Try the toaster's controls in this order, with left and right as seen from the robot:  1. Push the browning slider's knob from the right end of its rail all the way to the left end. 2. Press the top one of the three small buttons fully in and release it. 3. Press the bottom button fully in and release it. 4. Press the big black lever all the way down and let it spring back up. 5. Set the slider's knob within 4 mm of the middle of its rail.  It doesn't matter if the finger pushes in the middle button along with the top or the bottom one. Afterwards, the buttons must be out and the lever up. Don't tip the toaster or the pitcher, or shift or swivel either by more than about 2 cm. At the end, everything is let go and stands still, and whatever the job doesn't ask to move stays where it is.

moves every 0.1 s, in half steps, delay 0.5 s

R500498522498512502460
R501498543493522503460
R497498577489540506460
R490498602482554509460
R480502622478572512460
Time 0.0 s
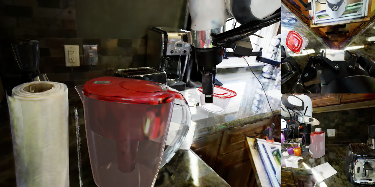C521 R559553388528595515464524410088e652451350

R474506637473584514460
R465516648471596515460
R460522657469604515461
R451534662465612514470
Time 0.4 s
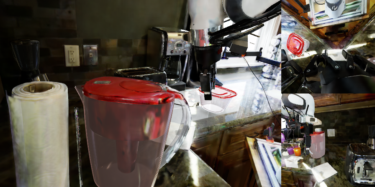C521 R561553397527596508452521415058e649451352

R446540665463618514480
R442548668463622516489
R439554670461624515500
R439556670461624513500
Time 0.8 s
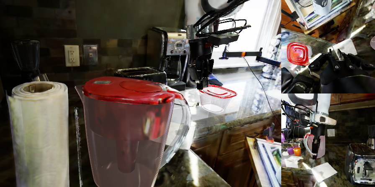C521 R560554415518597487422506438026e641449358

R441554670461624513500
R444550667463620514500
R449546664463614514500
R456538655465606512500
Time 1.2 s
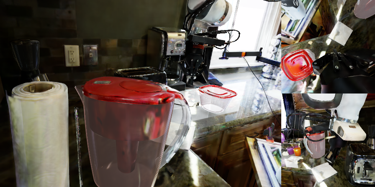C521 R554559438492593465401490495000e627450372

R461532650468598510500
R466526636472586509500
R470522623474578510500
R476516601478564508500
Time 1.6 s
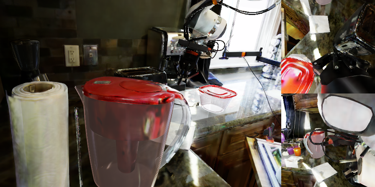C521 R546568464455582464424486563000e615456389

R481514584482552507500
R486508558487534504500
R489504537491520503500
R492500523496512501500
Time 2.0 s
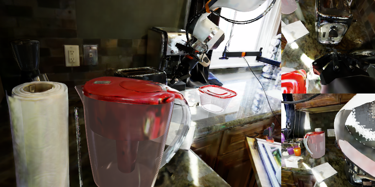C521 R543572481438575476457493590000e610460397

R495498519498508502500
R495498515498508500500
R496498513498506500500
R496500511
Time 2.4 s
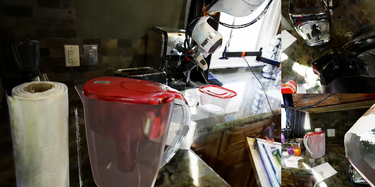C521 R540575491431571486479499598000e608464401

R497500508
R497502506
hold
hold
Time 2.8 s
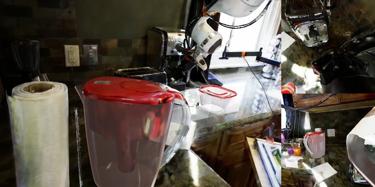C521 R540574493431571488482500598000e608464402

hold
hold
hold
R493506481500502500500
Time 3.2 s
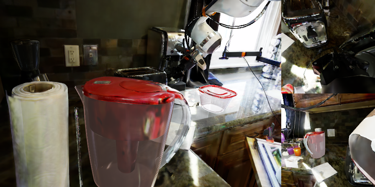C521 R540574494431571488483500599000e607464402

R486514463500504500500
R476528443500506500500
R469538425500506500500
R461540422500506500500
R459538424502504500500
R465530437504504501500
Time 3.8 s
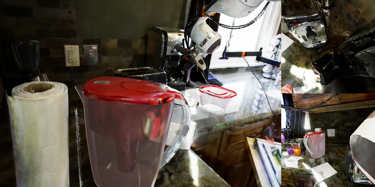C521 R538575494430571489484500599000e607465402

R471524448504504499500
R481514460
R488508467
R496502475
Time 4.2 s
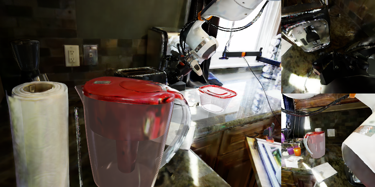C521 R532581487430571490489502599000e605465401

R504500480
R509500483
R509498485
R509498485
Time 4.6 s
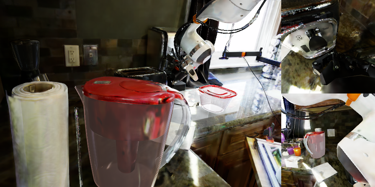C521 R525586481430571492492503600000e602465400

R506494487
R506490491
R505490497
R504494501
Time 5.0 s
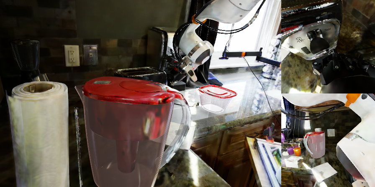C521 R525586481430571493492502600000e602465399

hold
hold
hold
R498504500
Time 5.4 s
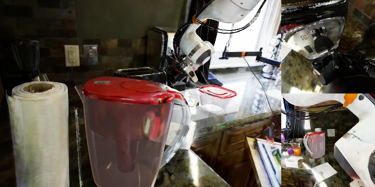C521 R525586479430571493491501600000e602464398

hold
hold
hold
hold
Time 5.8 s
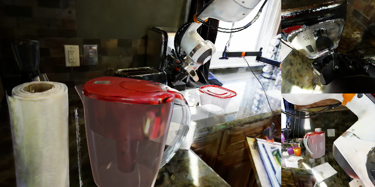C521 R526585479430571493491501600000e603463398

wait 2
R493500495
R490498488
R492498478
R497498473
R508496465
R514494454
R520492445
R523490441
R523490439
R523488441
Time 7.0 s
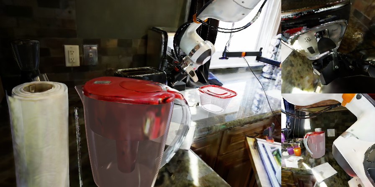C521 R525586477430571493491501600000e603463397

R523488441
R523486441
R517486452
R512488457
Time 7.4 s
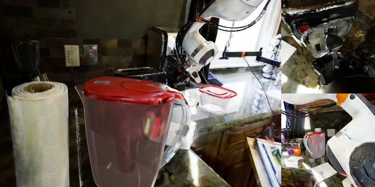C521 R528586472430571493492501600000e605461394

R516492466500490502500
R522492478500482502500
R532470490500464502500
R542446501498446500500
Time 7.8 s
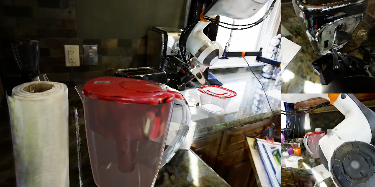C521 R531585468430571494492501600000e608459391

R547420512500440500500
R543404520500440502500
R532418516500454500500
R521440510500464498500
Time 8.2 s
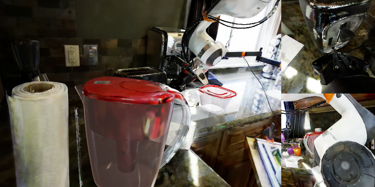C521 R534585465430571492488500599000e610458390

R512468502501478496500
R508484499499486496500
R510494500499490496500
R510496502499492496500
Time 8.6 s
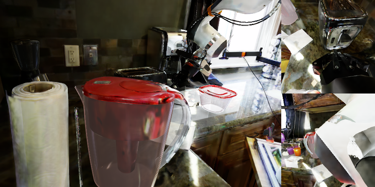C521 R540575466434570472461500592000e612457392

R509498504499494496500
R509498504499494496500
R507498505
R505500505
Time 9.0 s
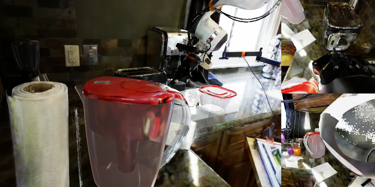C521 R540570466437570466452499588000e613457392

hold
R498504502
R496504499
R496502499
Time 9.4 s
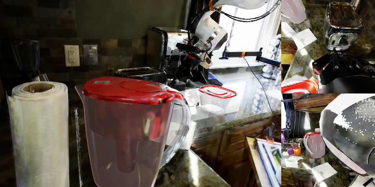C521 R542569466439571465450499586000e613457393

hold
hold
hold
hold
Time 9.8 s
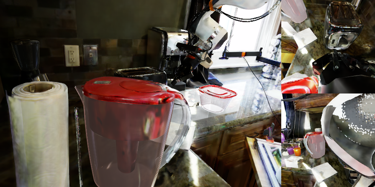C521 R542569467439571464449500586000e613458393

hold
hold
hold
R489498494
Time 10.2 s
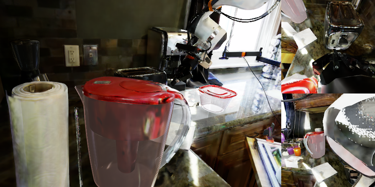C521 R542570466439571464449501586000e613458394

R479496490
R467496482
R459498479
R455498478
R454498482504506501500
R458498484504506501500
R462496485504508503500
R466494488503508505500
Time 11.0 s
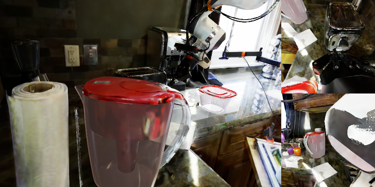C521 R539569464440570462448502586000e612458393

R470494488503508505500
R491496496503506505500
R509496504503506505500
R526510513503506505500
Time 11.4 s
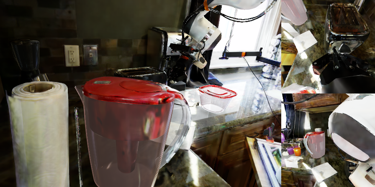C521 R533570461441571462448503585000e611458393

R541526520503506505500
R532534514503504505500
R516540503
R490530490
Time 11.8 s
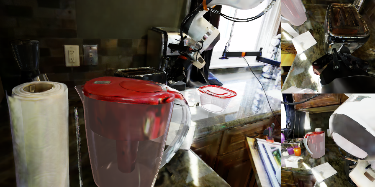C521 R532570461441572463448502586000e611458393

R473518483503500507500
R465510482503502507500
R463506481505502505500
R466508484505504505500
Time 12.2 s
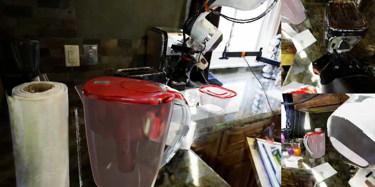C521 R537572464441572464450503587000e611458393

R468508486506504503500
R496504499503504505500
R517502507503504505500
R535476520503504505500
